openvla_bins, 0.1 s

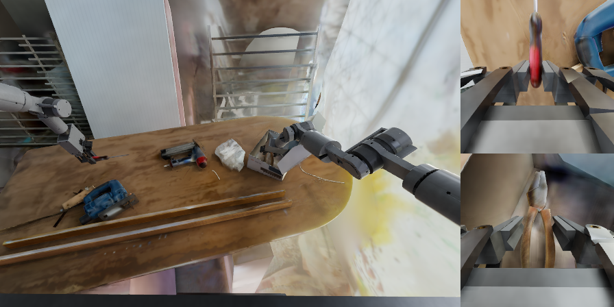R 217 1 1102, -2 22 98, 98 19 -3, 46. L -659 25 954, -5 53 85, 23 83 -51, 17. Base. Camera 832, 0 -70 -72

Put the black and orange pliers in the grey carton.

126 129 128 127 128 127 0 128 128 127 128 128 128 0 128 128 128
